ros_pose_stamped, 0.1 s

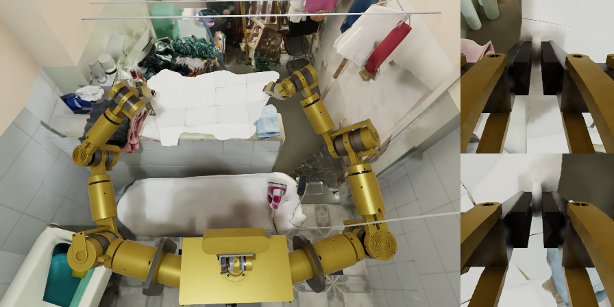R 723 -193 539, 64 1 -77, -34 -89 -30, 9. L 723 376 540, 64 0 -77, 14 -98 12, 9. Camera -116 15 1458, 48 -1 -87, -3 -100 0
right_pose: {position: {x: 0.7231, y: -0.1931, z: 0.5390}, orientation: {x: -0.914, y: 0.218, z: -0.332, w: 0.085}}
right_gripper: {position: 0.0087}
left_pose: {position: {x: 0.7227, y: 0.3761, z: 0.5398}, orientation: {x: 0.936, y: 0.085, z: 0.340, w: 0.031}}
left_gripper: {position: 0.0087}

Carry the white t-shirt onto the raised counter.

right_pose: {position: {x: 0.7263, y: -0.1939, z: 0.5246}, orientation: {x: -0.915, y: 0.220, z: -0.327, w: 0.087}}
right_gripper: {position: 0.0000}
left_pose: {position: {x: 0.7248, y: 0.3763, z: 0.5270}, orientation: {x: 0.937, y: 0.085, z: 0.336, w: 0.028}}
left_gripper: {position: 0.0000}
